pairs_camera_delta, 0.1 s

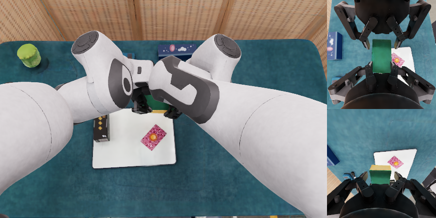R 12 -23 782, -38 34 86, -2 93 -38, 85. L -48 -27 782, 36 35 86, -3 93 -37, 51. Camera 857, 1 -37 -93

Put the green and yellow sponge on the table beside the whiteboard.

R: position x=-2 y=+0 z=+1 rotation rx=+0.2 ry=-0.2 rz=+0.0 grip=+1 | L: position x=+0 y=+0 z=+0 grip=-40
